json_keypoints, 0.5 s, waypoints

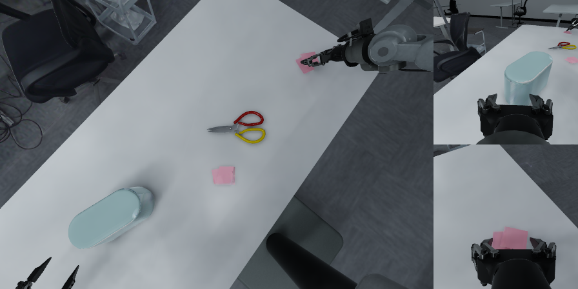R 497 -616 21, 51 -16 -84, -39 -92 -6, 89. L 628 418 125, 36 -73 -58, -90 -44 0, 81. Camera 444 -1 755, 14 -16 -98, -75 -66 0
{"right": {"points": [435.9, -597.0, 122.5, 518.4, -566.2, 24.4, 476.3, -666.4, 18.0]}, "left": {"points": [585.0, 506.5, 194.4, 583.1, 396.2, 125.4, 673.6, 440.7, 125.4]}}

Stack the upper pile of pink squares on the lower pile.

{"right": {"points": [438.6, -592.7, 112.2, 520.6, -561.4, 13.8, 478.6, -662.1, 7.5]}, "left": {"points": [585.9, 506.5, 195.3, 584.3, 396.3, 126.2, 674.3, 440.6, 126.3]}}
